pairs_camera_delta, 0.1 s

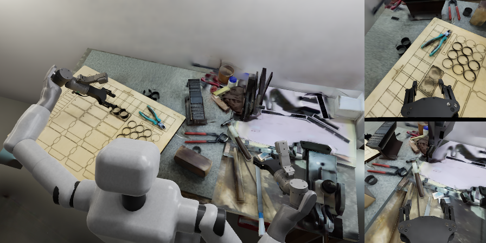R 345 151 1176, -18 -36 92, 98 -16 13, 72. L -336 -101 1352, 70 33 64, 10 84 -54, 55. Camera 1194, 0 -54 -84

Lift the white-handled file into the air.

R: position x=-7 y=+67 z=+15 rotation rx=-2.5 ry=-0.3 rz=+3.2 | L: position x=+0 y=+0 z=+0 rotation rx=+0.0 ry=+0.0 rz=+0.0 grip=+1
